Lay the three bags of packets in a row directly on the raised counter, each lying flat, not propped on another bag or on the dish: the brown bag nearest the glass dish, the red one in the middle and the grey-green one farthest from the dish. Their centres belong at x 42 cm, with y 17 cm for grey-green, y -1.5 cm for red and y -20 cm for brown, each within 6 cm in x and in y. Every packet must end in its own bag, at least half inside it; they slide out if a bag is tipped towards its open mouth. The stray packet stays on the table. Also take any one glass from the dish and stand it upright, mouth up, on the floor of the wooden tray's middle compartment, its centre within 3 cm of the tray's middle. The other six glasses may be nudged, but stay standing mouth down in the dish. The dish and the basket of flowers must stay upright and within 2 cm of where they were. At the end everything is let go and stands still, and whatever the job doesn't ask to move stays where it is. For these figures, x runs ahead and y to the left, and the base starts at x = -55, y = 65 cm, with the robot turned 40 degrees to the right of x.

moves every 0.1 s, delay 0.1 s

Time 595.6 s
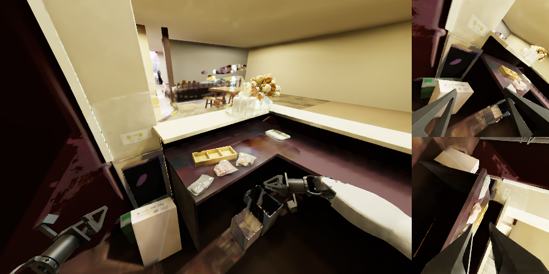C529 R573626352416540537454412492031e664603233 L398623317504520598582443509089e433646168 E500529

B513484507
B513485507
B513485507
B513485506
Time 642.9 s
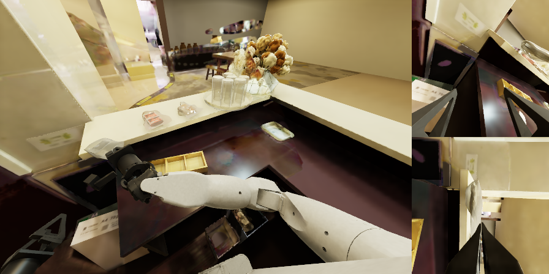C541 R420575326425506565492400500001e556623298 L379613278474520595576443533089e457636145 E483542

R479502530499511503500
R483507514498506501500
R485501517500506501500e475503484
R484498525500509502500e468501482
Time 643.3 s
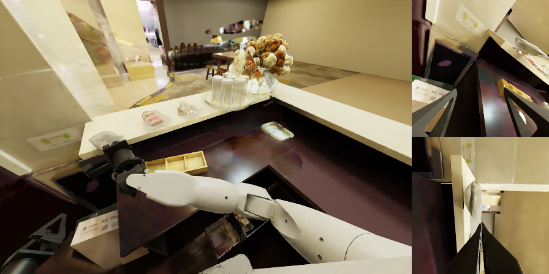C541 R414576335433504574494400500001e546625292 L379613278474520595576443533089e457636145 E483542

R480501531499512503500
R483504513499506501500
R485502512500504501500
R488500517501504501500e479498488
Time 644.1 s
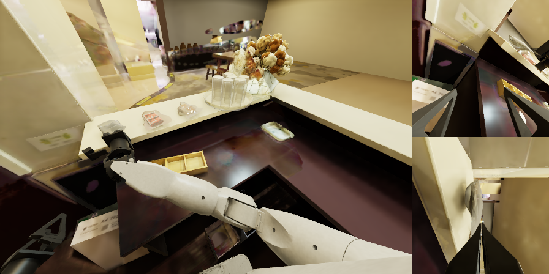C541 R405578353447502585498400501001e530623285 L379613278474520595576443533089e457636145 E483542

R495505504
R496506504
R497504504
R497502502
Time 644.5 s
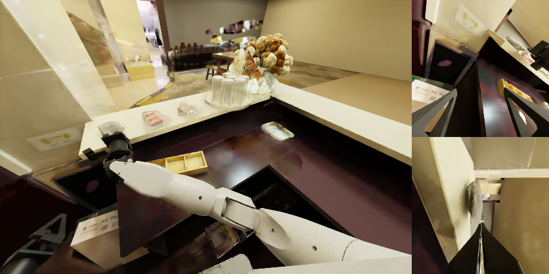C541 R403581354447502585498400501001e529623284 L379613278474520595576443533089e457636145 E483542

R498504500
R498505499
R499504499500500500520
R499503499500500500519
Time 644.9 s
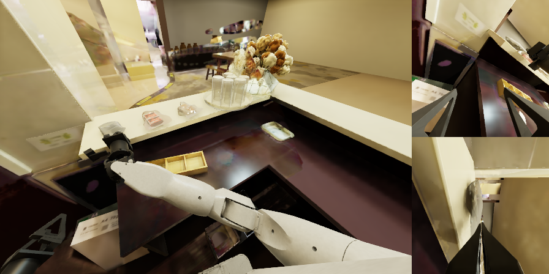C541 R403582355447501585499400500003e529623283 L379613278474520595576443533089e457636145 E483542

R499501499500499500514
hold
hold
hold
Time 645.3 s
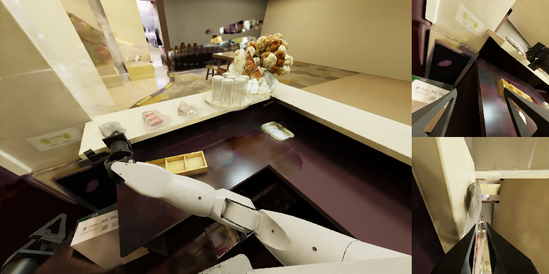C541 R403582354446501584499400500019e529624283 L379613278474520595576443533089e457636145 E483542

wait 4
R503502495
R506504490
R512507482
R516510477
R520509473
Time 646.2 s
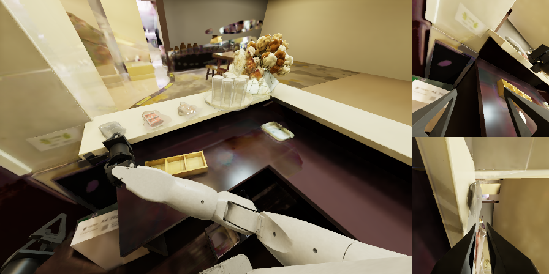C541 R405583350446501584499400500019e532626281 L379613278474520595576443533089e457636145 E483542

R522505471e517519481
R521501474e513518478
R526502485501499496500
R532499496502498492500
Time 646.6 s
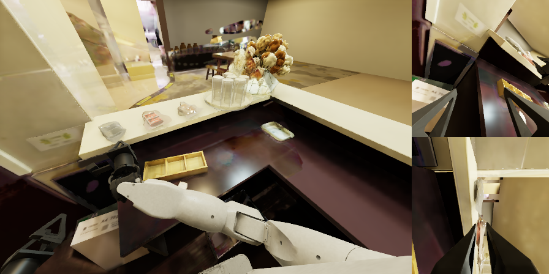C541 R414585339446502584498400501019e539633276 L379613278474520595576443533089e457636145 E483542

R531494505504498493500e527506507
R533492515505499493509e527504509
R531493513505497491509
R531495510505496489505
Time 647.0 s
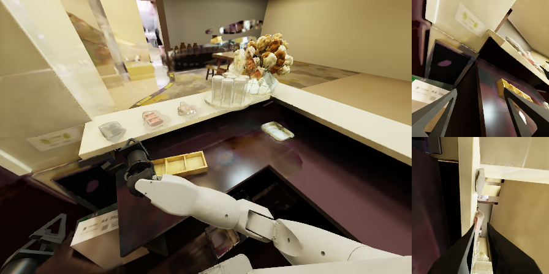C541 R426583342444504583488401496025e549634279 L379613278474520595576443533089e457636145 E483542

R524497512504498493500
R525492515504499494505
R527493513504497492505
R532490513505496490500
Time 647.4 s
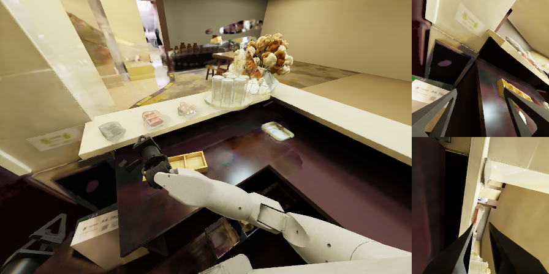C541 R435583346441507581476403491030e560633286 L379613278474520595576443533089e457636145 E483542

R525495513504499493500
R525494515504499493505
R526492512504497491505
R532491514505496490500
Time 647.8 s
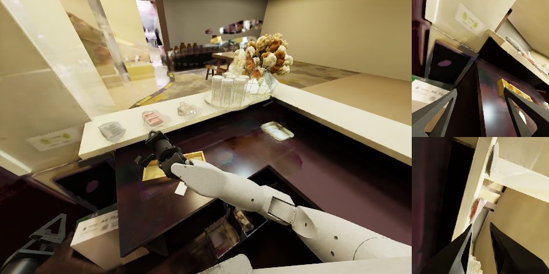C541 R445581351439510579466407485034e571631292 L379613278474520595576443533089e457636145 E483542

R526494515504499494500
R526494514504499493505
R526494511504497491505
R532491513506496490500
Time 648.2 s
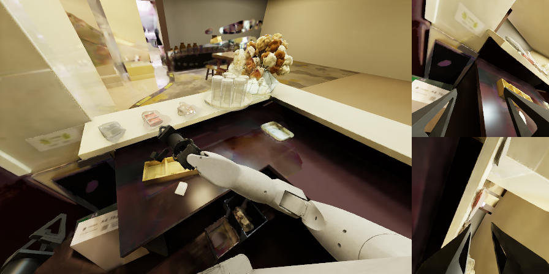C541 R455579356437513577457412479038e582627297 L379613278474520595576443533089e457636145 E483542

R526493515505499493500
R526495514504499493506
R526494512504497491506
R532492514505496489500
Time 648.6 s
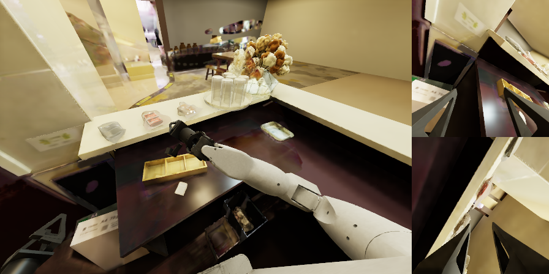C541 R466578361436516575448419473043e594621301 L379613278474520595576443533089e457636145 E483542

R526492515504499493500
R526492514504499494505
R526493511504497492505
R532493513505496489500
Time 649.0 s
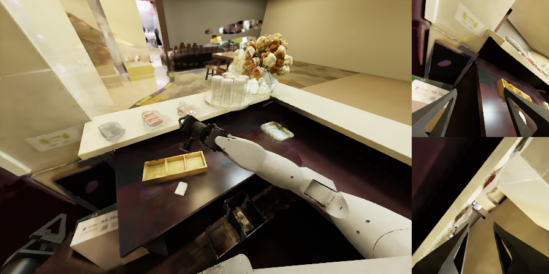C541 R476575366435519574441427467048e605615303 L379613278474520595576443533089e457636145 E483542

R526493514504499493500
R526492514504499493505
R526493511504497492505
R533494514505497489500
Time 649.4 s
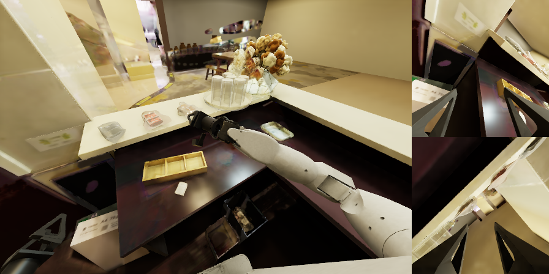C541 R486574371435523572434435461052e616608305 L379613278474520595576443533089e457636145 E483542

R526494514504499493500
R525492513504499493506
R526494512504497491506
R533494516505497489500
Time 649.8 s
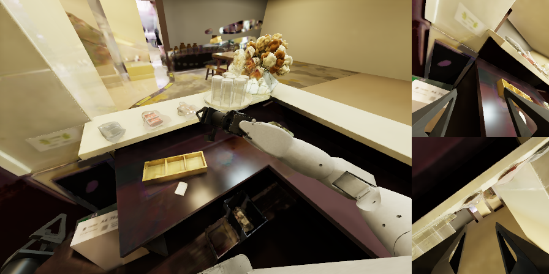C541 R496572375435526571429446455056e626601304 L379613278474520595576443533089e457636145 E483542

R526494514504499493500
R527493515503499494505
R527494513504497492505
R535494516505497489500
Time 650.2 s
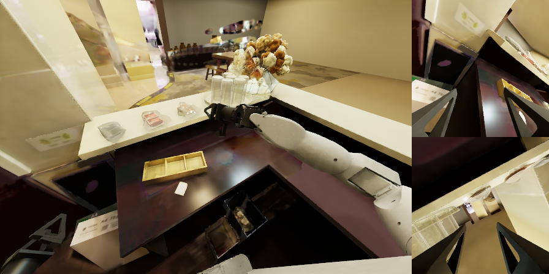C541 R506569380434529569426456449061e635594303 L379613278474520595576443533089e457636145 E483542

R527495514503500492500
R526493514503500493505
R527493514504497492505
R534493516505497489500
